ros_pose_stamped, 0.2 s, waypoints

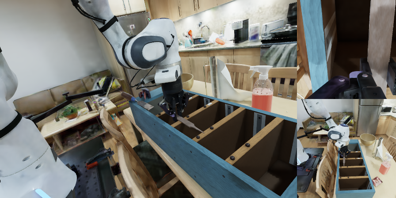R 468 -50 174, -1 0 -100, 99 -11 -1, 22. Camera 164 -440 483, 42 82 -39, 81 -53 -24
pose: {position: {x: 0.4675, y: -0.0504, z: 0.1735}, orientation: {x: -0.744, y: -0.668, z: 0.004, w: 0.001}}
gripper: {position: 0.0218}

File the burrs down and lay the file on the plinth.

pose: {position: {x: 0.4676, y: -0.0500, z: 0.1735}, orientation: {x: -0.744, y: -0.668, z: 0.004, w: 0.001}}
gripper: {position: 0.0000}
